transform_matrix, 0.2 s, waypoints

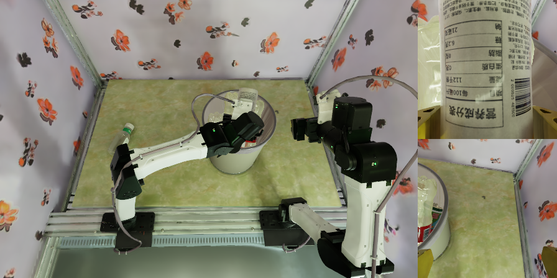R 196 -315 405, 80 -9 -60, 3 -98 19, 93. L 284 -131 288, 80 -33 -50, -31 -94 12, 69. Camera -180 -1 942, 51 -1 -86, -2 -100 0
right matrix: 0.602 0.031 0.798 0.196 0.173 -0.981 -0.093 -0.315 0.780 0.194 -0.595 0.405; gripper: 0.093
left matrix: 0.509 -0.311 0.803 0.284 -0.061 -0.943 -0.327 -0.131 0.859 0.118 -0.499 0.288; gripper: 0.069

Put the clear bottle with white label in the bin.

right matrix: 0.602 0.032 0.798 0.196 0.174 -0.980 -0.092 -0.315 0.780 0.194 -0.595 0.405
left matrix: 0.500 -0.280 0.819 0.286 -0.053 -0.954 -0.294 -0.127 0.864 0.104 -0.492 0.283; gripper: 0.081
